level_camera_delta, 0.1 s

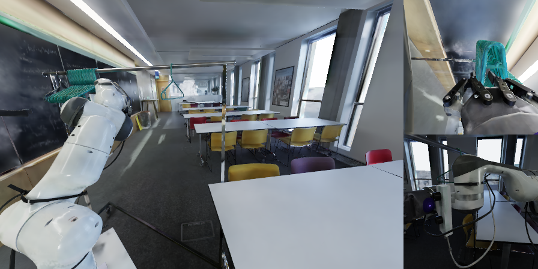R -786 45 1028, -95 1 30, -1 -100 -2, 41. Camera 683, -1 28 96, 100 3 0

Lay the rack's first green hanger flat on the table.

R500497503500500501501
